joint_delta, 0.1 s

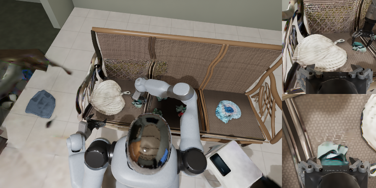R joints -158 -91 85 62 10 9 -52, 516 86 14, 3 7 -100, 35 93 8, 93. L joints 114 -82 -73 -135 -14 35 44, 303 333 153, 79 -20 -57, -23 -97 2, 102. Camera -124 23 1285, 49 3 -87, 10 -99 2

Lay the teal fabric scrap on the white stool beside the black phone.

R498500504499495503498474
